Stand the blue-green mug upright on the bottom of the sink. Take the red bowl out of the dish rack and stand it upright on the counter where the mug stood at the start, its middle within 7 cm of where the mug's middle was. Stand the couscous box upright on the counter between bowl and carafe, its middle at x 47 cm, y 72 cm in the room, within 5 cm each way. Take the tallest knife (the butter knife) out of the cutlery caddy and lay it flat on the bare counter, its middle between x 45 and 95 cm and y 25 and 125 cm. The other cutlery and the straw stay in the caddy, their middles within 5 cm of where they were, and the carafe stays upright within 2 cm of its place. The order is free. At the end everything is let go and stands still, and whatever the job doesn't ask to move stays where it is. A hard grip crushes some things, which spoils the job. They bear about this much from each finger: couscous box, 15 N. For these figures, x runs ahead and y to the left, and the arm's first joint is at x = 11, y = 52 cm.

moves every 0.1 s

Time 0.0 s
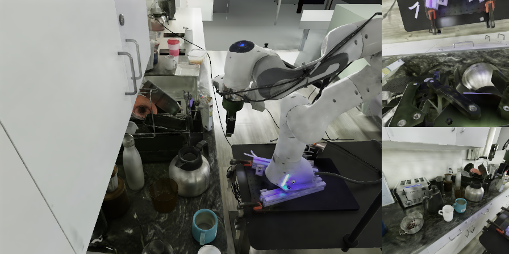C538 R536657441500599514488514402088e655580443

R489496510501498505460
R478492520502495509460
R460486539503492517460
R447481553504489522461
R440479563505487526470
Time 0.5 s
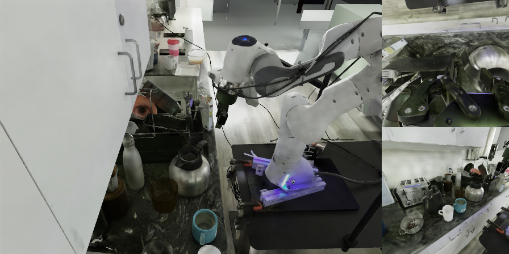C538 R523653450483597516492515401052e655580443

R438477566506486527480
R442479562506486526489
R446481557506487524500
R457487545505489518500
R466491536504492513500
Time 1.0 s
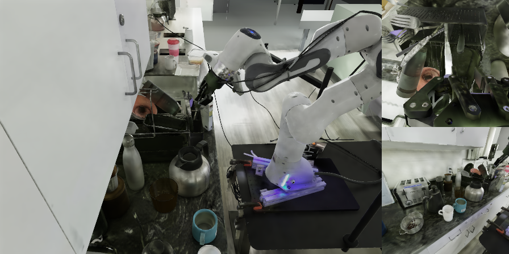C538 R504645470451586515502518402036e653578444

R478496523504495507500
R487498514503497503500
R492499509503498501500
R495498508503498501500
R496497508503499501500
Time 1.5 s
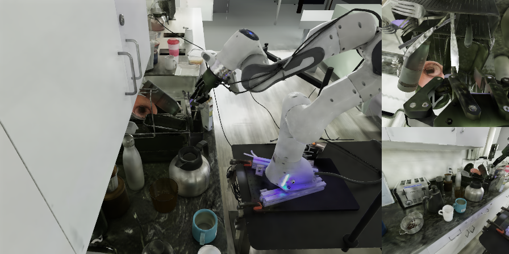C538 R500645473447583514504519402036e650576445

R496497508
R497498507
R497499505
R498499503
R499499502
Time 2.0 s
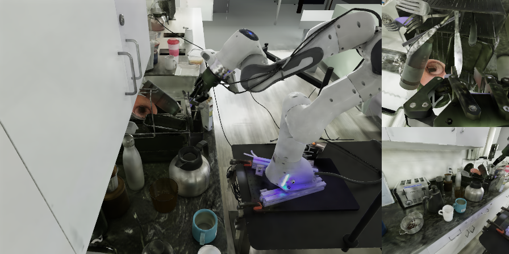C538 R499644474446583516504521402036e649575444

hold
hold
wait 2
R493512502
R486523505
R478536507
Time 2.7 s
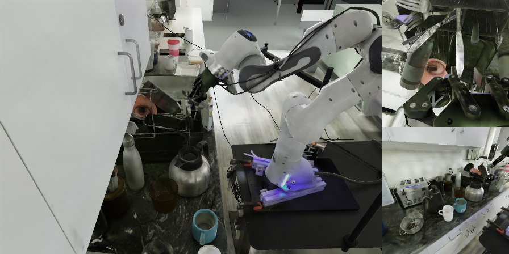C538 R497646475445582516504522402036e646573445

R473547509
R474546508
R477542507499500499500
R484527505
R490514503
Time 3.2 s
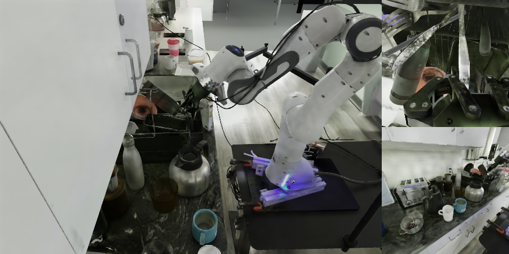C538 R490660478446583515504521402036e629566447

R494503501
R497498499
R499497498
R499498498
R500498497
R500499497
R500499498
R500499498
R500499498
R501499498
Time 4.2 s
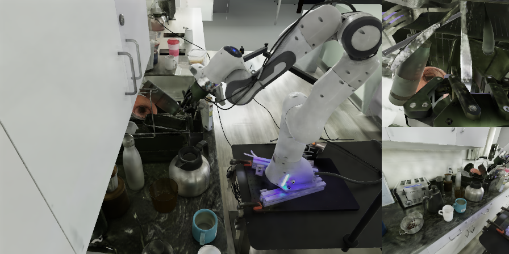C538 R488661479446583515505521402036e627565447

hold
hold
R501500499500500500464
R501500499500500500464
R501501499500500500467
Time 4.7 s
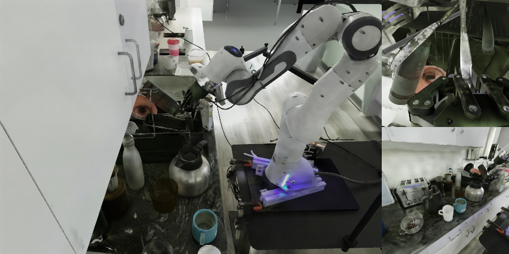C538 R488660478445582515505521402021e627565448

R501501499500500500477
R501501499500500500481
R501501499500500500481
R498485497500500500481
R494470494
R493445490
R492426487
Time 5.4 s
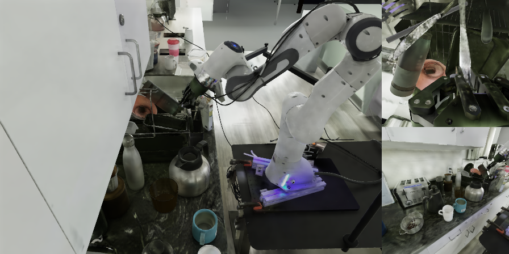C538 R487653477445582515506522403019e631566448

R495414483
R498411480
R501427481498502498490
R502445483498501498490
R501470488498501497490
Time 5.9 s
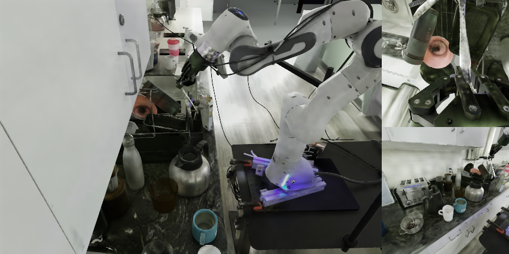C538 R486625473444581516505523403019e640570448

R499487491497501497490
R498497493497501497490
R497499493497501497490
R497499494498501497490
R497499494498501497490
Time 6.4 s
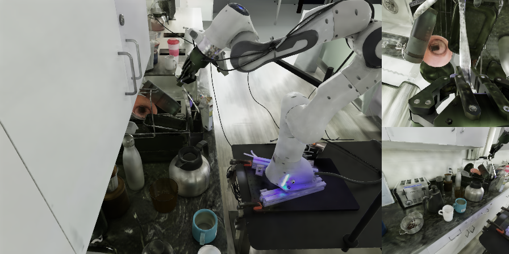C538 R487623472444582516505522403019e641571448

R496499495
R496499497
R497500499
hold
R500500502
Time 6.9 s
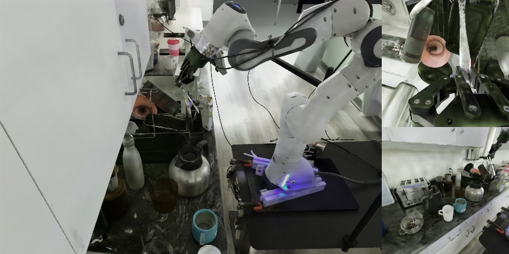C538 R486623470446583515505521402019e639570447

R502500502
R502499502
R502499502
R502499502
R502500501
R502500501
